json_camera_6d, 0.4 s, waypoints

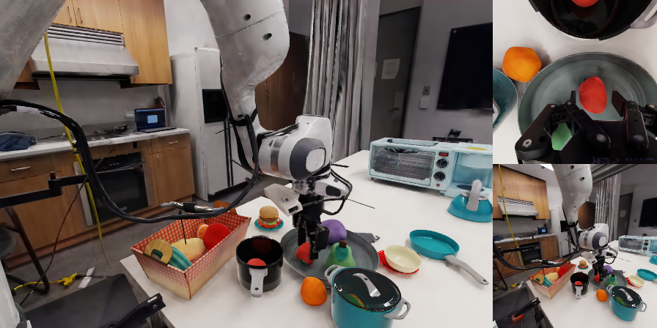R 160 224 641, 3 96 27, -28 -25 93, 60. Camera 433, -3 -96 -26
{"arm": {"position": [0.160, 0.224, 0.641], "rotation": [-0.960, 0.102, -0.260, -0.278, -0.249, 0.928], "gripper": 0.060}}

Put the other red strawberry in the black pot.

{"arm": {"position": [0.158, 0.225, 0.639], "rotation": [-0.961, 0.103, -0.255, -0.274, -0.251, 0.929], "gripper": 0.060}}
